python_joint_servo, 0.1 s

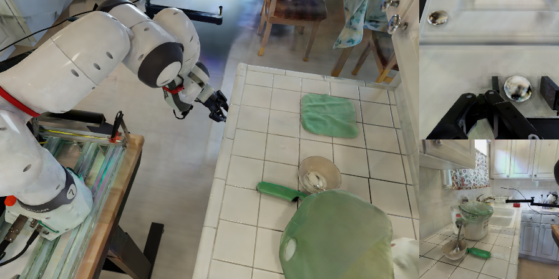R joints 49 72 16 -85 -99 133 142, 387 541 -132, 66 -2 -75, 3 100 0, 54. Camera 427 -226 831, -9 55 -83, 99 16 0
arm.servo_j([0.863, 1.253, 0.278, -1.487, -1.734, 2.317, 2.482])
arm.gripper.move(0.054)

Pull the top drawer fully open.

arm.servo_j([0.863, 1.254, 0.278, -1.487, -1.734, 2.317, 2.481])
arm.gripper.move(0.014)
